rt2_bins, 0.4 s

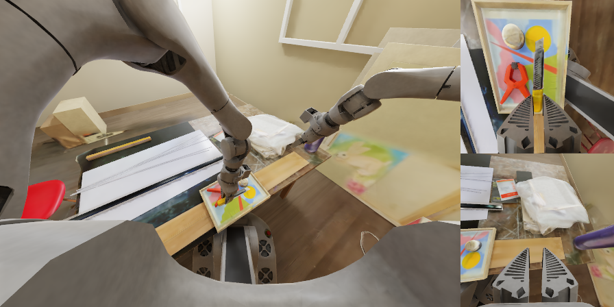R 425 -326 231, 43 9 -90, 47 -87 14, 35. L 185 52 85, -7 13 -99, -86 -51 -1, 24. Base. Head 0 45. Camera -113 26 708, 70 0 -71, 1 -100 0

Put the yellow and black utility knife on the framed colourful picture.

0 128 128 128 128 128 128 178 111 110 116 132 126 133 255 128 128 128 128 128
